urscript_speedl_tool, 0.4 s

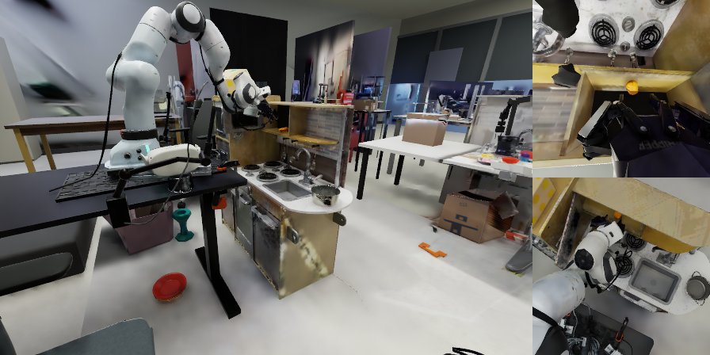R 52 159 1445, 57 70 43, -60 0 80, 56. Camera 480, 0 34 94, 100 0 0

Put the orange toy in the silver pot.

speedl(in_tool([-0.001, 0.006, 0.129, 0.06, -0.15, 0.06]), a=5)
rq_move(46)
